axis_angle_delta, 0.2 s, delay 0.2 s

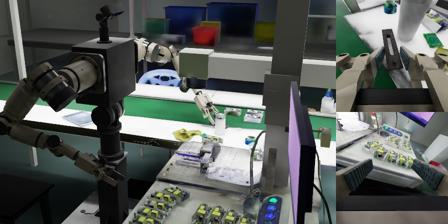R 286 -453 77, 93 -1 -38, 10 -95 29, 76. L 446 432 17, 63 -43 -64, -57 -82 -1, 32. Camera 898 -1615 833, -32 88 -34, 94 34 0

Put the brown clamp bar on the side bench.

left position: -0.1 -0.1 -0.4; rotation: 0.26 -0.33 -0.91 0.1; gripper: 0.0
